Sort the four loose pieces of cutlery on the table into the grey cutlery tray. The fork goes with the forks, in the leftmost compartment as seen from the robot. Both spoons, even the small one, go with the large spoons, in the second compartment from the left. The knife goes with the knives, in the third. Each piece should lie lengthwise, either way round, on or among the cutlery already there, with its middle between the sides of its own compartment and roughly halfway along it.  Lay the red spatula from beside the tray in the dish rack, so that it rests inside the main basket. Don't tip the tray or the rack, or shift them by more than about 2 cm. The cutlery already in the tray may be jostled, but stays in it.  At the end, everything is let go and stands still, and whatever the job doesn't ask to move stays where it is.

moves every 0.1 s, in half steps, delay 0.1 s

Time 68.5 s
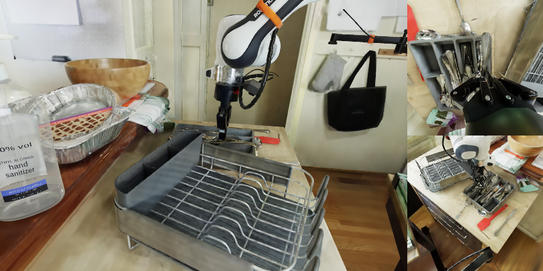C525 R518587435497599490474490404009e600457383

R429548490491480501491
R452570493493486500491
R475560496493492500491
R485548497496494500491
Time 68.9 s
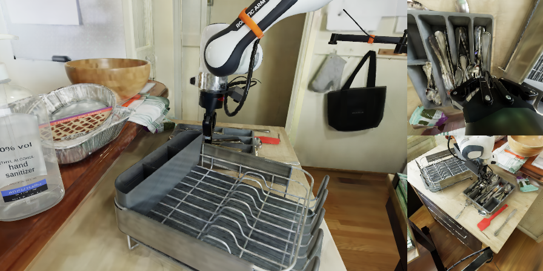C525 R506594434498599488482488402009e593466386

R487534498497494502491
R488518500498494504491
R488512500499494505491
R490506499499494505514
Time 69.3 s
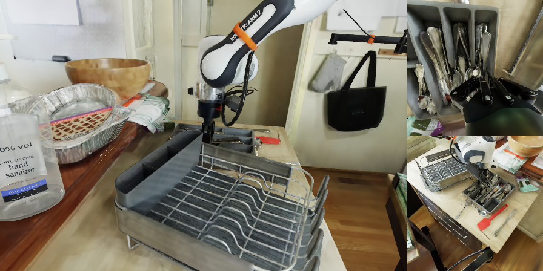C525 R506601434500599487482487403009e590470388

R491502496499494505513
R491498496498494504513
R491494496498494504505
R495460499496494505500
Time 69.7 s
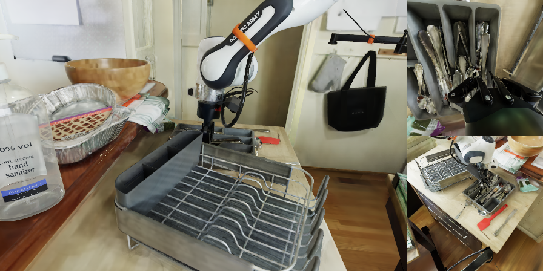C525 R505601434499599487482487402022e590471388

R497428499496494505500
R526418501498492504506
R560414499498490501506
R577428497500490500500
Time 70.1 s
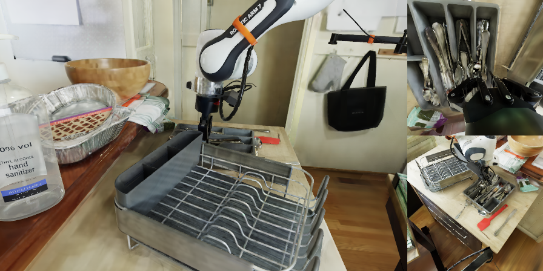C525 R504595436497599488483488402025e591468387

R603452493501488497500
R616470488501488497500
R625482487502486499500
R599488486503488501500
